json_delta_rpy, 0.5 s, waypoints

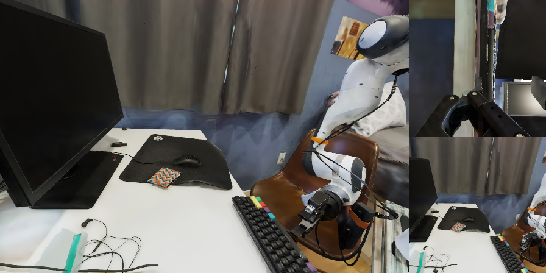R 250 131 40, 20 98 -3, -2 4 100, 62. Camera 214 593 398, 62 -70 -36, -71 -69 12

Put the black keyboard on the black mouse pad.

{"arm": {"position": {"x": 6.0, "y": -5.0, "z": -18.7}, "rotation": {"roll": -0.8, "pitch": 2.0, "yaw": 0.3}, "grip": 0.71}}
